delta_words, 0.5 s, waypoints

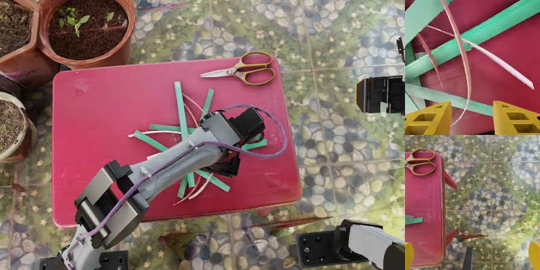R 354 695 305, -5 86 50, 100 1 8, 93. L 33 959 219, -1 100 -1, 97 1 -24, 31. Camera 1013, 0 95 30, 100 0 0

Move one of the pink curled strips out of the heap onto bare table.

R right 0 L down 27 away 6 tipaway 1 cw 1 tipright 1 open 1
